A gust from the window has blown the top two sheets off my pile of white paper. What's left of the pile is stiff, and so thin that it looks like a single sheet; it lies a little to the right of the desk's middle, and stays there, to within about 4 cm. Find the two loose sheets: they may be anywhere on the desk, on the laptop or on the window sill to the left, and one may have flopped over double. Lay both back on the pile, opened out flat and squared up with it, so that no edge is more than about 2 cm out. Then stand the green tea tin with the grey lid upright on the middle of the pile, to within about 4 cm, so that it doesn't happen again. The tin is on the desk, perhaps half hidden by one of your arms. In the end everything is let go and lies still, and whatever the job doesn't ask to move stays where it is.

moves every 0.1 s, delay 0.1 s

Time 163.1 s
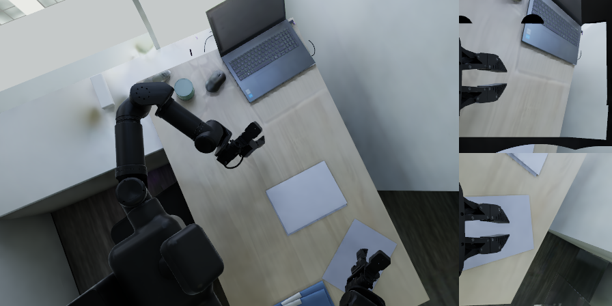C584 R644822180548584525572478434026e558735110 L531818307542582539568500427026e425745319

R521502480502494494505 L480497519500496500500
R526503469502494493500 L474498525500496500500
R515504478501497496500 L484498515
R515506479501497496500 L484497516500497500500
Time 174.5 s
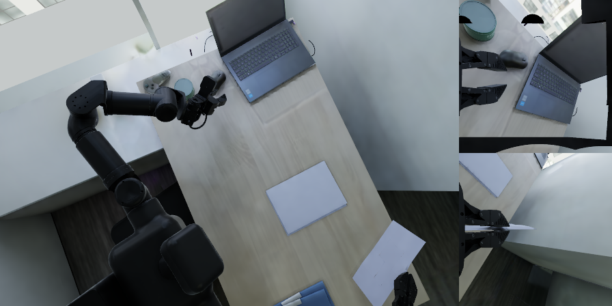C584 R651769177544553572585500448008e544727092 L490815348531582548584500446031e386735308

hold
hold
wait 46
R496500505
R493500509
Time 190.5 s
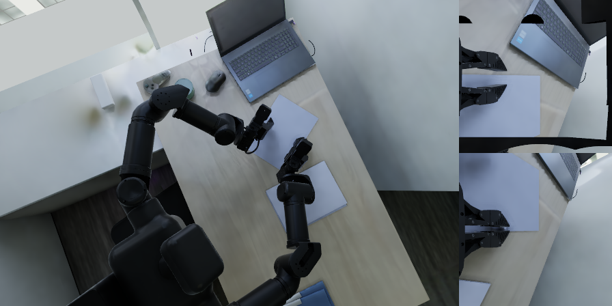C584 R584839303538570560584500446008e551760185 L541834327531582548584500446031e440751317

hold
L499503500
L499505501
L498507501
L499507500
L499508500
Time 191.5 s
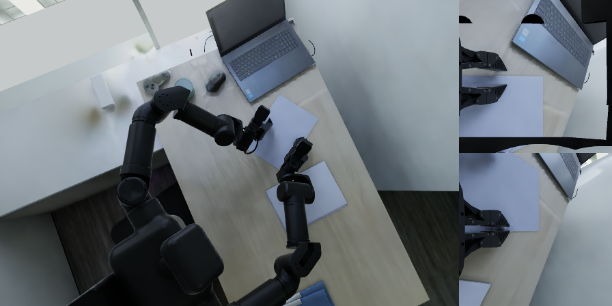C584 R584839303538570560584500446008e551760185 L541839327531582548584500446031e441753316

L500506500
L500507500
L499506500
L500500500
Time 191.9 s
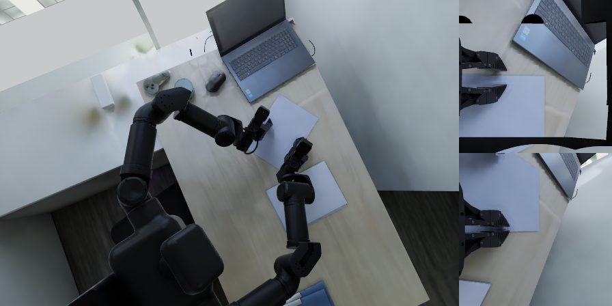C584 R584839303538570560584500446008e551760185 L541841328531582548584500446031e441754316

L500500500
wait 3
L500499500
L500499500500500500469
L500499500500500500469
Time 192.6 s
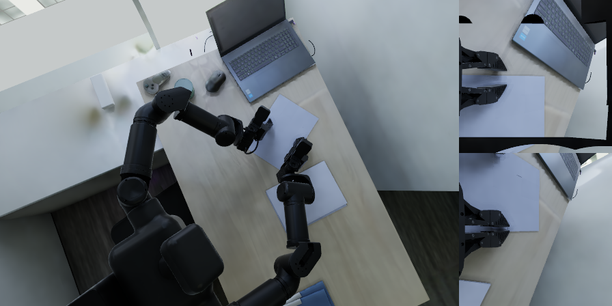C584 R584839303538570560584500446008e551760185 L541841328531582548584500445027e441754316

L499500500500500500477
L499501499500500500493
L499501499500500500492
L500501499500500500492
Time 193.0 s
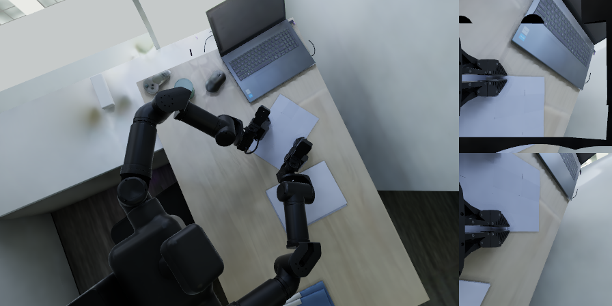C584 R584839303538570560584500446008e551759185 L541841328531582548584500446009e441753316

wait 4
R500490499 L501491498
R499481499 L501481497
R500464498 L506465494
R502453497501501500493 L510453493
R508459486501504500493 L515459486501503497492
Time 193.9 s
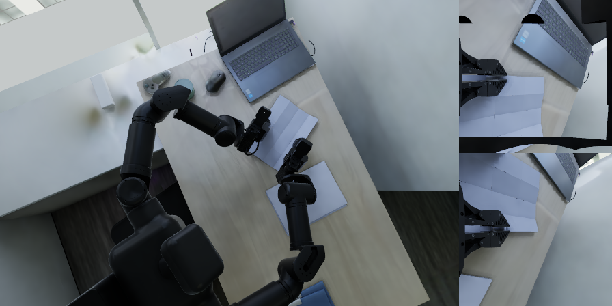C584 R583830300538572559584500446008e555757181 L542831324530583548584501446009e441751316

R510471475501505499493 L516471482501506498492
R509485475501504500493e510504474 L512483484500505499492
R508491474501505500493e507508474 L515487482500505499492
R508497469501507501493 L515493478500506499492
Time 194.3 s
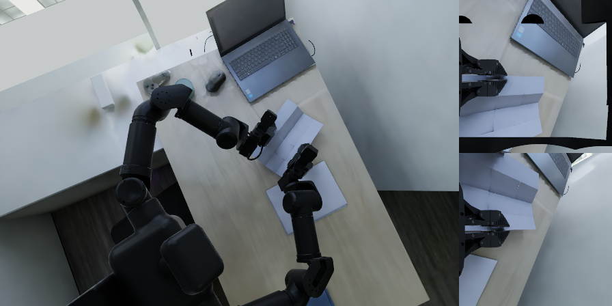C584 R585822292542571557581499441008e559755173 L546824318534582546580500440009e443748317

R509500464501507501493 L517494473500507499492
R508499473501505500493 L513495482501505499492
R507498473500505500493 L514495481501505499492
R508497469500507500493 L515496478500506500492
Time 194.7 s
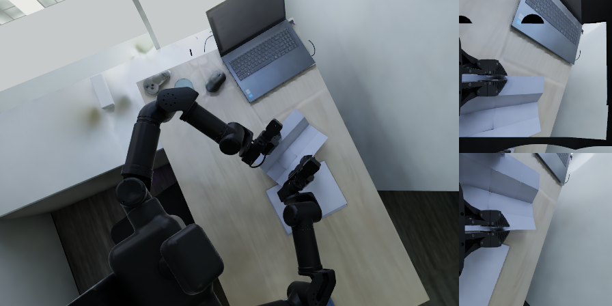C584 R588823280546571553576500435008e561758163 L551824308538582543575500434009e448749316

R510498464501508500493 L517496475500507500492
R507498473501505500493e499508476 L513496484501504499492
R508498472501505500493e499507476 L514496482501505499492
R508497468501507500493 L515497478500506499492
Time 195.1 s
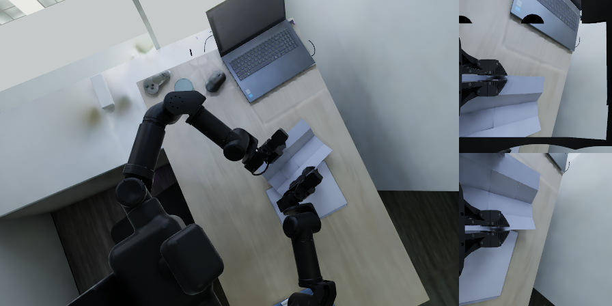C584 R590823267551571549570500428008e562759153 L556823299541582539569500428009e453749314

R510498462500508500493 L518496474500507499492
R507498474500505500493 L514496483501504499492e515494495
R508497473501505500493 L514496482501504499492e516493494
R508496468501507500493 L516496479501506500492
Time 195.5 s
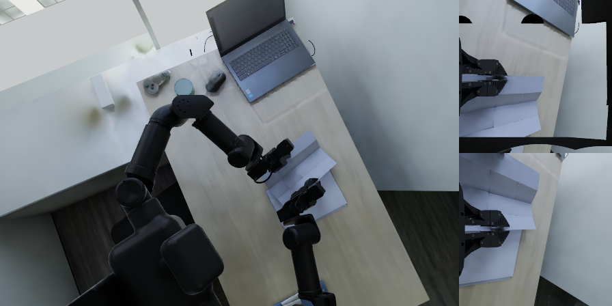C584 R593823255555571545564500423008e562760143 L562823289544582536563500422009e459749311

R510498462500508500493 L519496474500507499492
R507498474500505500493 L514496484500504499492
R507497473500505500493e494503479 L513496483500504500492
R508496468501507499493e493502475 L517496478501506500492
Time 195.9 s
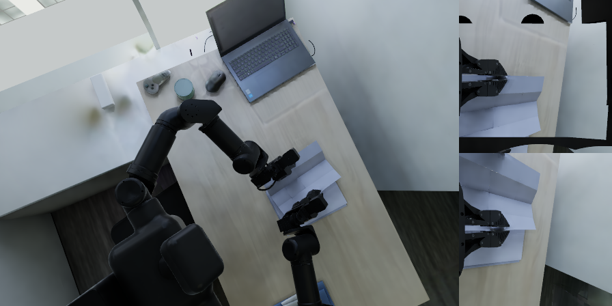C584 R596822242558571539556500417008e561759133 L567823278547583532556500417009e466748307

R509499462501508500493 L520495472501507499492
R507499474500505500493 L515496483500505499492
R508502474500505499493 L514500483500504499492
R509505470501505499493 L516504479501504499492
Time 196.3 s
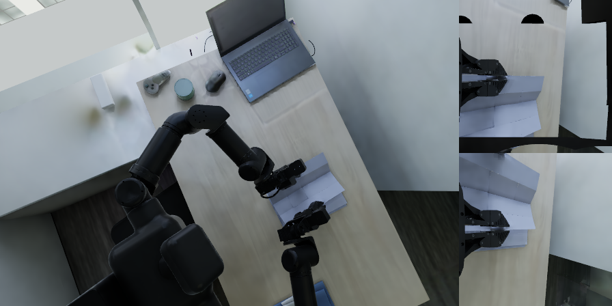C584 R598823231561571535550500413008e559759125 L573823269550582528549500413009e472748304

R508507469500505500493 L515506476500504499492
R506514480 L508514488
R504519490 L504519497
R503522490 L501520499
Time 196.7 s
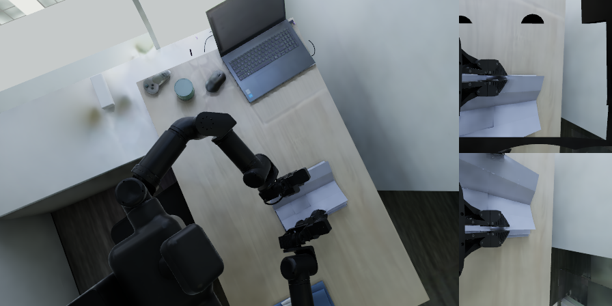C584 R600828222563570533546501411008e557758119 L577829261551582526545500411009e477751299

R503514492 L502511500
R503511495 L502508502
R503510497 L502508503
R501511497 L500510504
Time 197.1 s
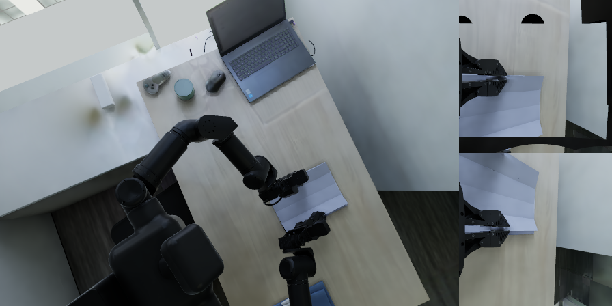C584 R601833220563571532545500411008e556760119 L577834261551582526545500411009e477754298

R501509499 L501507503
R502508499e496507500 L502506503
R501508499e496507500 L502506503
R502506499 L501506503
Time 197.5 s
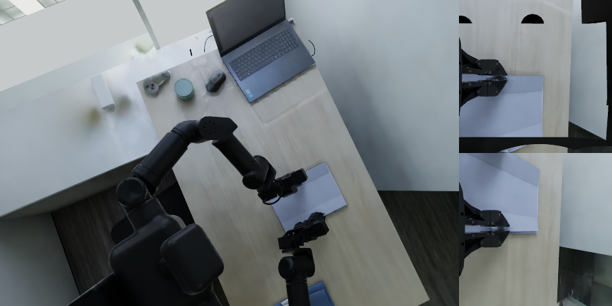C584 R601837219563571532546500411008e555761119 L576837262551582526545500411009e477755297

R502504500 L501504503
R502501500 L502501502
L502499502
R502499501 L502498502
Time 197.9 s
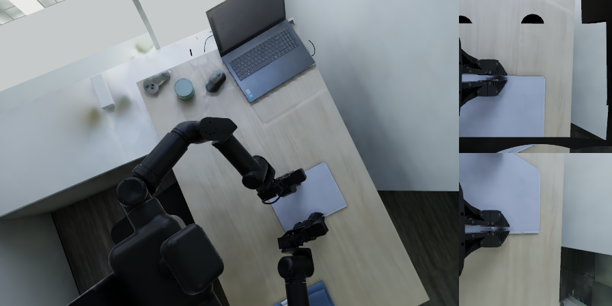C584 R601838219563571532545500411008e554762119 L576839262551582526545500411009e477756297

R502499501 L502498502
R502499501 L502498502
R502499500 L502498502
L502498502
L502498502
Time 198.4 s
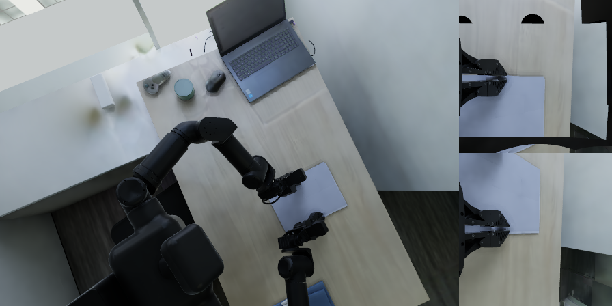C584 R601838219563571532545500411007e554762119 L576839262551582526545500411009e477756297

L502499501
hold
hold
hold
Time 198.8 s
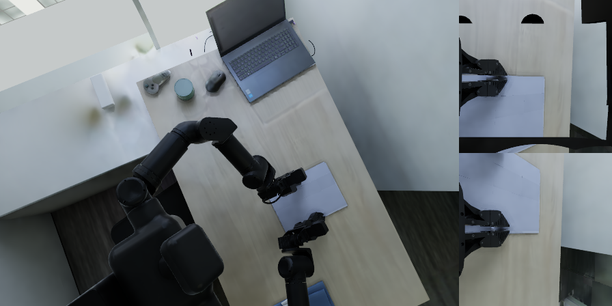C584 R601838219563571532545500411007e554762119 L577838262551582526545500411009e477756297

hold
hold
hold
hold
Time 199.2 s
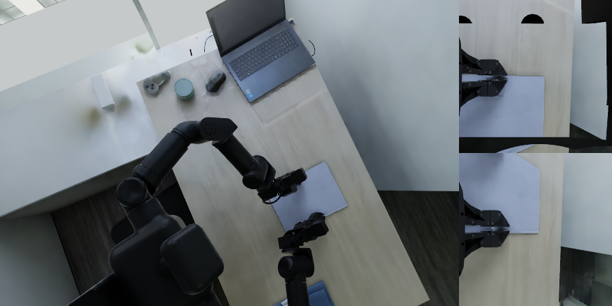C584 R601838219563571532545500411007e554762119 L577838262551582526545500411009e477756297

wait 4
R500500500500500500520 L500499500500500500519
R500500500500500500520 L500500500500500500519
R500500500500500500517 L499500500500500500516
R500500500500500500507 L499500500500500500507
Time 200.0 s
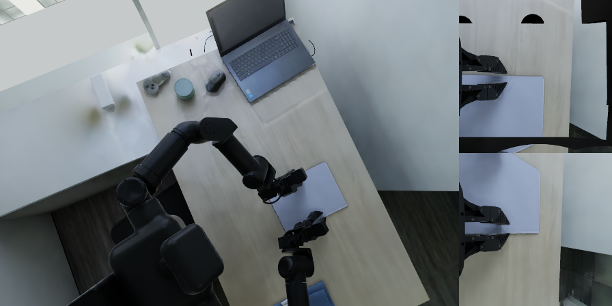C584 R601838219563571532545500411024e554762119 L577838262551582526545500411025e477756297

hold
hold
hold
hold
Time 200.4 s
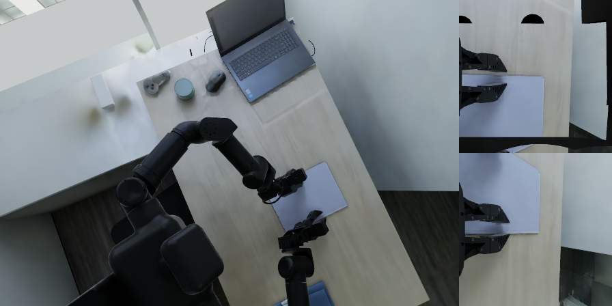C584 R601838219563571532545500411025e554762119 L577838262551582526545500411026e477756297

R500495500 L499496501
R500490500 L500491500
R500476501 L501477500
R500465502 L501466500
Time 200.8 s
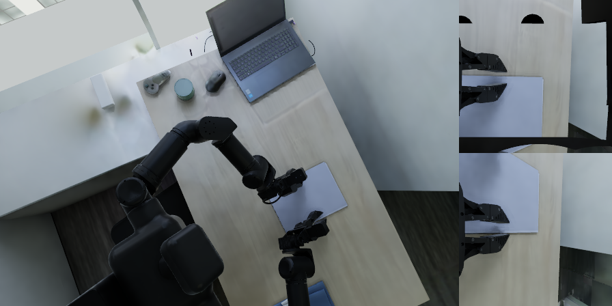C584 R601836218563571532545500411025e554761118 L576836262551582526546500411026e477755298

R504466497 L498464503
R507474492 L494469504500501500500
R513473479 L483471512500502500509
R518466472 L476467519500502499509
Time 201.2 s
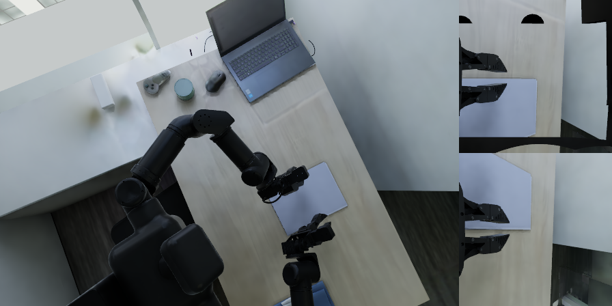C584 R603824214562571532546501411025e555753112 L573822265551582525545500410028e472748303

R521471470 L471480522500501500513
R518481473 L472492519500502500508
R515488473 L470500520500502500505
R511491482 L480501513
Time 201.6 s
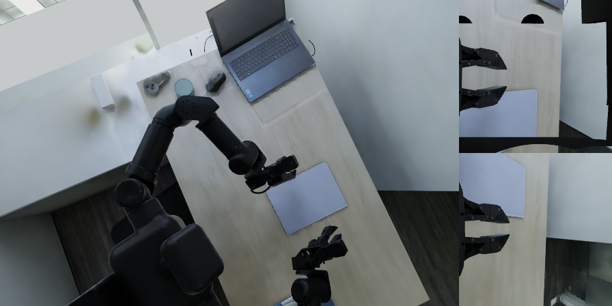C584 R611815203563571532545501411025e552744103 L562816275552582525544500410040e460744312

R511493482 L480501512500501501507
R512494478 L475500515500502500506
R518492469 L470501522500501500505
R513494479 L479502512
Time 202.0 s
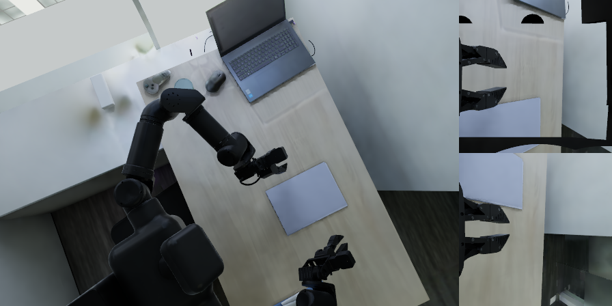C584 R615813196563571533546501411025e550738098 L554816280553581524543500410045e450743316

R513494479 L480501512500501501506
R514494477 L475500516500501500506
R520492469 L470501523500501500505
R513494480 L480501512
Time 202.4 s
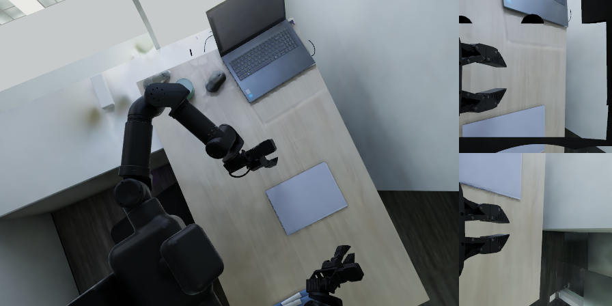C584 R622811185563571533546501411025e546733094 L543816288553582524541500409051e437741319

R505497491 L480500513500501501506
L475500516500501500506
L470501523500500500505
L480502512
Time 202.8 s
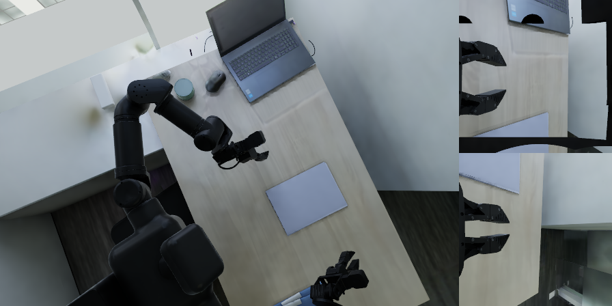C584 R623810182563571532545500411025e545731092 L535816294553582523541500409056e426740320

L480501513500501501506
L475500516500502500506
L469501523500500500505
L480501513
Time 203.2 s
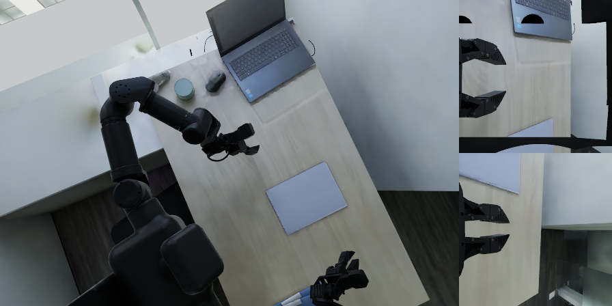C584 R623810183563571532545500411025e545731092 L524816302553581523540500408062e412738318

L480501513500501501506
L475500516500502500506
L470500523500500500505
L481500513
